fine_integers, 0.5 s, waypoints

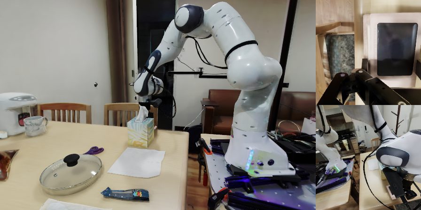R 481 -355 32, -1 3 -100, 0 100 3, 73. Camera 233 599 408, 17 -96 -23, -99 -17 1
48104,-35525,3195,-51,-31265,-444,7256

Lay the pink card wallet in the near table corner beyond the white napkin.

35145,-33716,4742,134,-31386,6,3310
